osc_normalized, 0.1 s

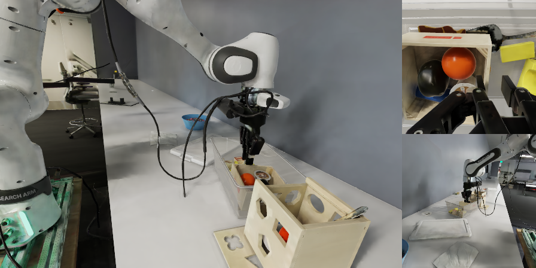R 598 -188 106, 1 0 -100, 31 95 0, 27. Camera 207 -627 374, 43 84 -33, 90 -44 5

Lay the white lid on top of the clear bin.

[-0.003, 0.084, 0.053, -0.019, 0.000, 0.044, 0.18]
